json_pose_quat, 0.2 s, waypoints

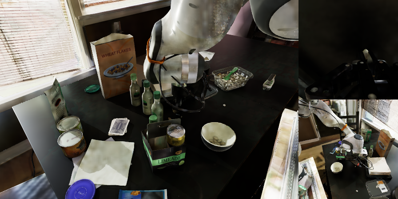R 473 -41 20, 0 0 -100, -27 96 0, 12. Camera 198 498 541, 51 -63 -59, -79 -61 -4
{"arm": {"position": [0.473, -0.041, 0.020], "rotation": [0.001, 0.135, -0.991, 0.000], "gripper": 0.012}}

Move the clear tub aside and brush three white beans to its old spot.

{"arm": {"position": [0.473, -0.042, 0.017], "rotation": [0.000, 0.135, -0.991, 0.002], "gripper": 0.000}}
